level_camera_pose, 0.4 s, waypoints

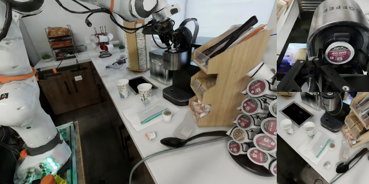R 179 173 764, 38 91 18, -51 5 86, 63. Camera 477, -5 49 87, 100 9 0
R545543441538591518449505586063

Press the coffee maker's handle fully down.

R542528439542588521450503586019
